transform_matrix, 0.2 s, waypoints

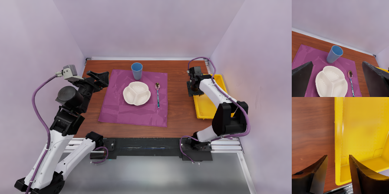R 314 -337 110, 33 -32 -89, -1 -94 34, 38. L 265 233 381, 100 -9 1, -8 -87 49, 87. Camera -110 11 853, 48 -1 -88, 0 -100 0
right matrix: 0.944 -0.006 0.329 0.314 0.107 -0.940 -0.324 -0.337 0.311 0.341 -0.887 0.110; gripper: 0.038
left matrix: 0.034 -0.081 0.996 0.265 0.488 -0.869 -0.087 0.233 0.872 0.489 0.010 0.381; gripper: 0.087

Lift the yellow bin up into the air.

right matrix: 0.949 -0.032 0.314 0.316 0.068 -0.951 -0.301 -0.338 0.308 0.306 -0.901 0.111
left matrix: 0.034 -0.082 0.996 0.265 0.488 -0.869 -0.088 0.233 0.872 0.489 0.011 0.381
